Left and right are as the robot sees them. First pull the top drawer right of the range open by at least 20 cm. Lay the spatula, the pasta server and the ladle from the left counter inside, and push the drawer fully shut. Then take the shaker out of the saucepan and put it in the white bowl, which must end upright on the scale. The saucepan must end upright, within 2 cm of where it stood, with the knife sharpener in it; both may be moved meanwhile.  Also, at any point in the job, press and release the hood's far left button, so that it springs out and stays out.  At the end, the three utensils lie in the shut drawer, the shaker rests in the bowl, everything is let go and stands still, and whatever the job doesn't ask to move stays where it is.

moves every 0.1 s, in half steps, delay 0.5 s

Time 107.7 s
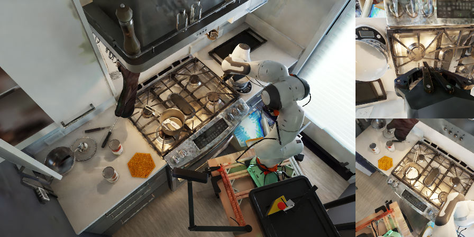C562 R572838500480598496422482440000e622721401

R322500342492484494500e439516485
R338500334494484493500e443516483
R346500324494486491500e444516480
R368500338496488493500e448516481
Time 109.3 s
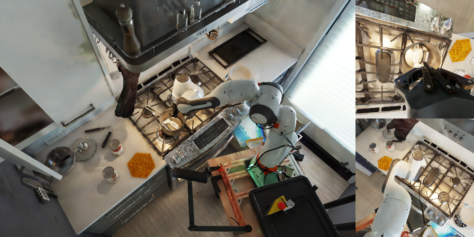C562 R497835435488599488436483425000e601723390

R501498496
R503498495
R503498495
R503498497
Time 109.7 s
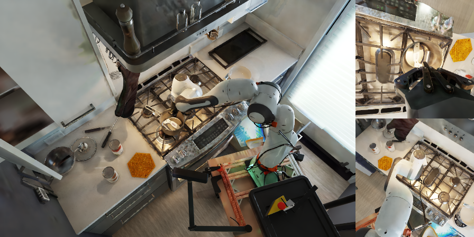C562 R496836436489599487436483425000e599724391

R504498499
R504498499
R504498499
R503528493
R499558488
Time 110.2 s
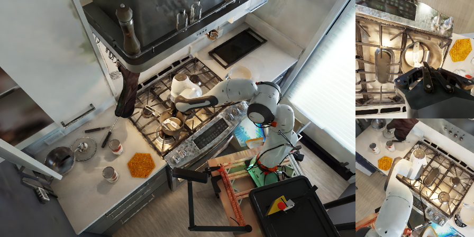C562 R495836436489599487436483425000e599725391

R499560488
R491580488500498502500
R485590489
R484576491
R481582490503498505500
R481588488503498505500
R483572490503498505500
